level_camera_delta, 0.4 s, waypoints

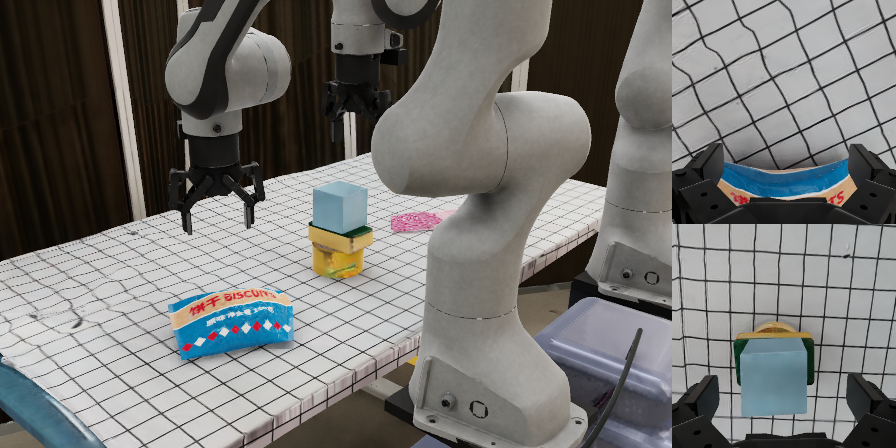R 37 320 1229, 0 100 0, 75 0 -67, 85. L -184 413 1062, 0 100 0, 95 0 30, 85. Camera 549, 0 36 93, 100 0 0

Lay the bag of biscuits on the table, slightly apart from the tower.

R504497502500499500500 L500494500500500500499
